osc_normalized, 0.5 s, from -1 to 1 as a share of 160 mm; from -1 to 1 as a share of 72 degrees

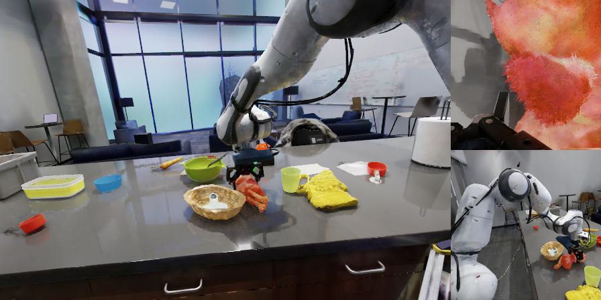R 608 -104 23, 0 0 -100, 53 85 0, 84. Camera 107 413 387, 74 -62 -26, -66 -75 -7

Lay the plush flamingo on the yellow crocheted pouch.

[0.001, -0.001, 0.002, 0.000, 0.000, 0.000, -0.99]
